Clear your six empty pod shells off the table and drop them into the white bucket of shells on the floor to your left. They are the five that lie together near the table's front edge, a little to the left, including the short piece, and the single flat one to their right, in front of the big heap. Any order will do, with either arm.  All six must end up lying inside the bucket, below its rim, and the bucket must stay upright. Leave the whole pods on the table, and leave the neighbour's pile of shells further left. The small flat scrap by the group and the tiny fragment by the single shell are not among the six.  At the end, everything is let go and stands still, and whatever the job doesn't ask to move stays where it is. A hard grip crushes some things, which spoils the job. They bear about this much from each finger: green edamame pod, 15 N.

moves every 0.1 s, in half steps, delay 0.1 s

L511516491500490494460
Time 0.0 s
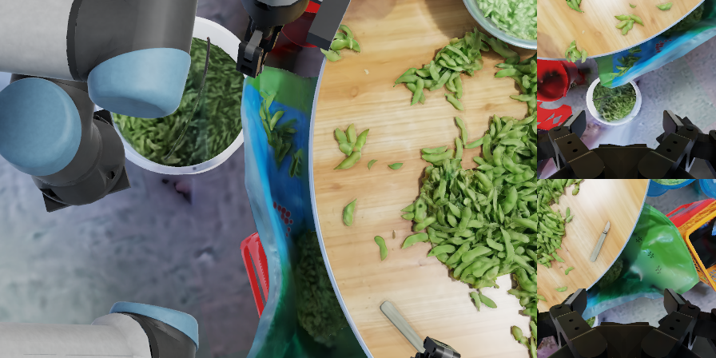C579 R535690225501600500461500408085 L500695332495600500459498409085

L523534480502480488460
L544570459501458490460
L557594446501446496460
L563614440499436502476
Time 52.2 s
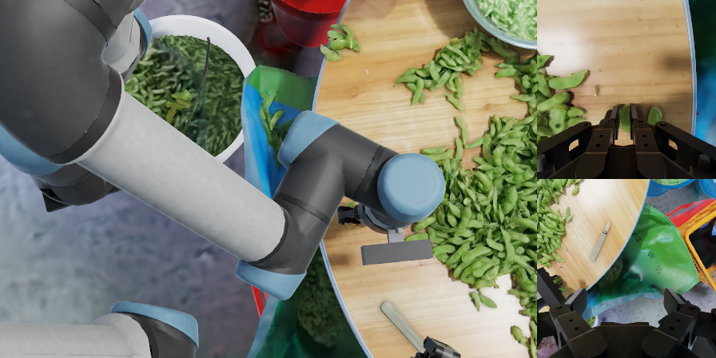C579 R535690225501600500461500408085 L540762284500600500400500491012

L500460500
L501456498
L501462498
L503478499
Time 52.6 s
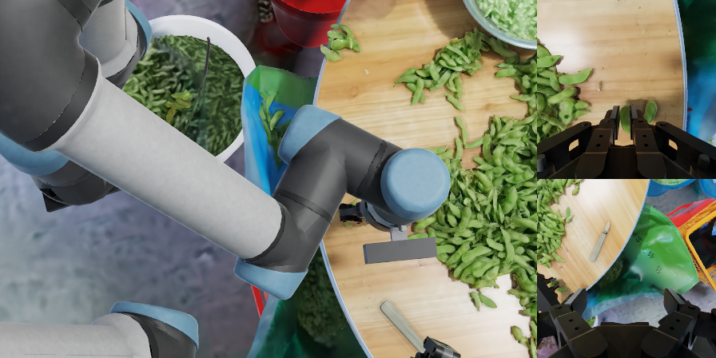C579 R535690225501600500461500408085 L540755284500600500400500491012

L503490499
hold
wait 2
L488498519
L475496538
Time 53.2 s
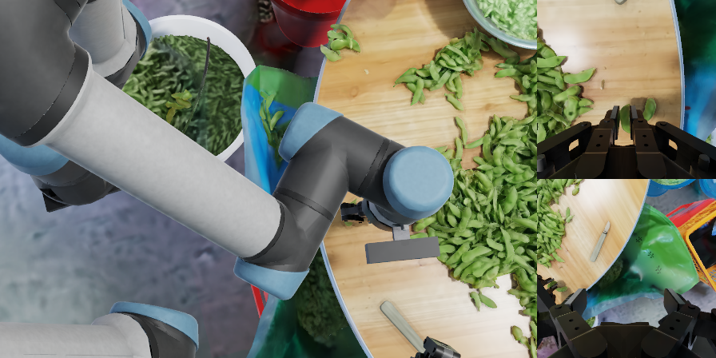C579 R535690225501600500461500408085 L540753284500600500400500491012

L446496578
L430496604
L413500624
L413502624
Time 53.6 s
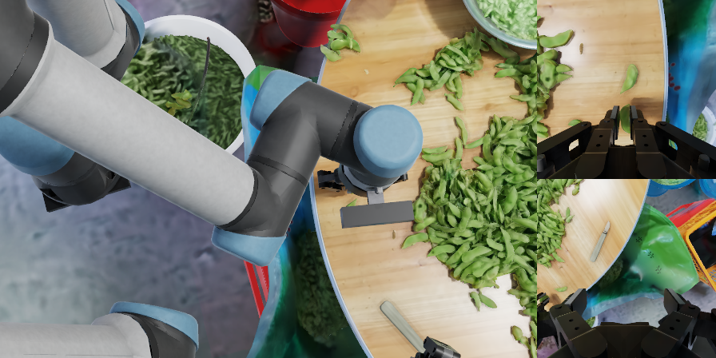C579 R535690225501600500461500408085 L531752299500600500400500491012

L408512620
L407516618
L404526614
L402530614
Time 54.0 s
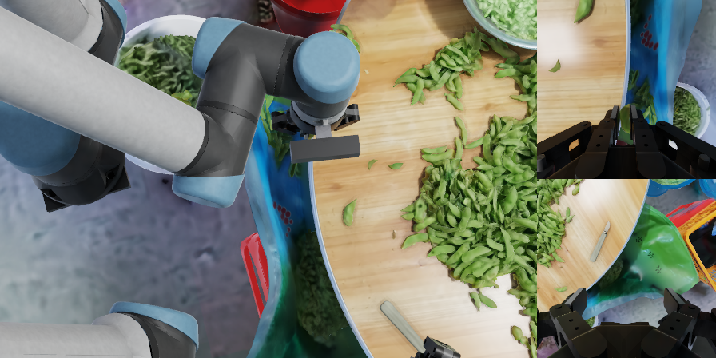C579 R535690225501600500461500408085 L514754320500600500400500491012

L399540609
L398544604
L398554598
L397560596
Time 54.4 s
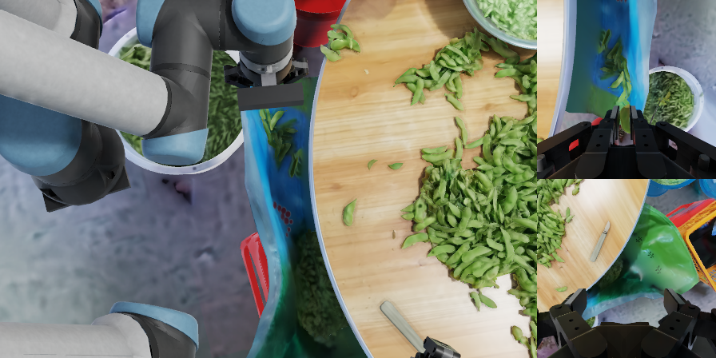C579 R535690225501600500461500408085 L496761340500600500400500491012

L395570589
L394576584
L395584576
L394586572
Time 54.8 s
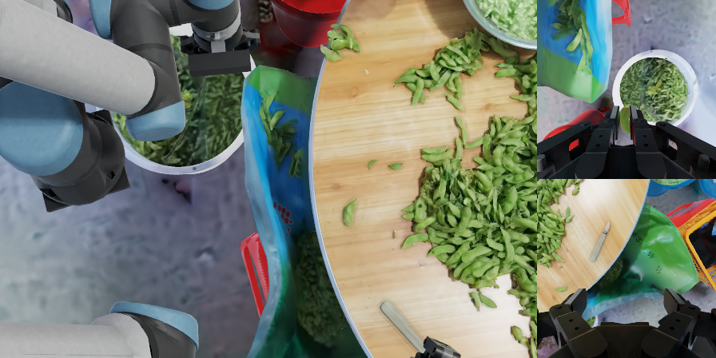C579 R535690225501600500461500408085 L478774356500600500400500491011

L394592563
L394596559
L395604553
L397606548
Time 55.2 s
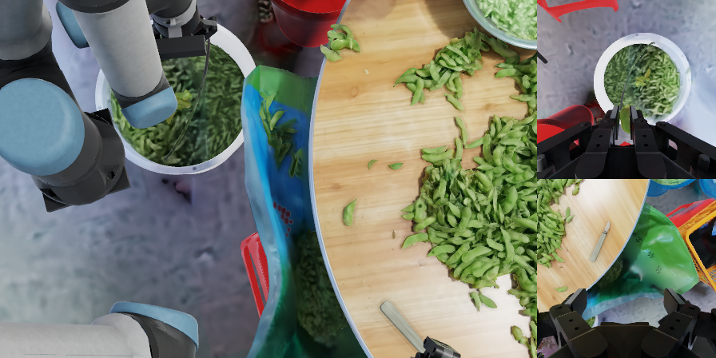C579 R535690225501600500461500408085 L460790369500600501400500491011

L404604539
L412598533
L438572523
L458548512
